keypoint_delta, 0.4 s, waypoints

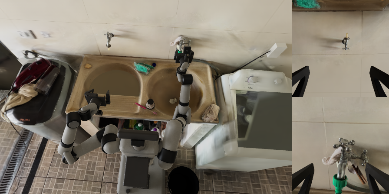R 245 840 803, 0 2 100, 100 -1 0, 74. L -262 864 497, 7 37 93, -100 -1 8, 89. Camera 1182, 0 88 47, 100 0 0

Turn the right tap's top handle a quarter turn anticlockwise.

R508503551506500499497500499
